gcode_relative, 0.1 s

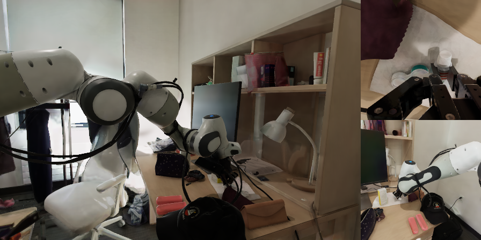R 852 42 37, 34 2 -94, -5 100 0, 18. Camera 243 -501 432, 54 83 -12, 84 -54 1

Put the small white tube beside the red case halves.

G91 G1 X-12.0 Y7.4 Z5.9 A0.0 B0.1 C-0.8 S0.0
